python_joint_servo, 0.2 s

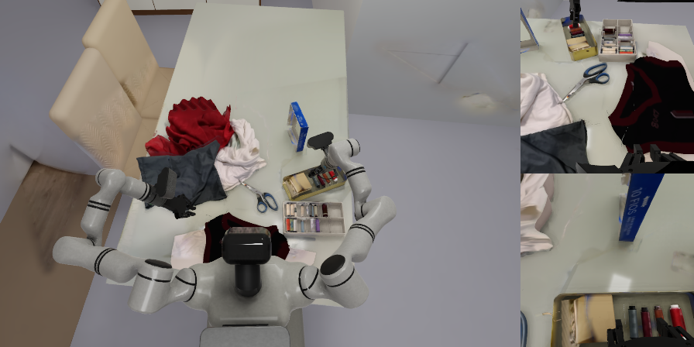R joints 51 83 -97 -60 -122 -86 175, 479 -278 88, 26 9 -96, 35 -94 0, 51. L joints -24 -64 92 88 73 93 -111, 290 214 162, 0 -57 -82, -100 0 0, 16. Camera -130 -32 1221, 47 -1 -88, -2 -100 0
right.servo_j([0.882, 1.453, -1.695, -1.044, -2.125, -1.500, 3.061])
right.gripper.move(0.051)
left.servo_j([-0.422, -1.117, 1.604, 1.533, 1.282, 1.619, -1.930])
left.gripper.move(0.016)

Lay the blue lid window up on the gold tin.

right.servo_j([0.723, 1.455, -1.659, -1.272, -2.163, -1.398, 3.133])
right.gripper.move(0.052)
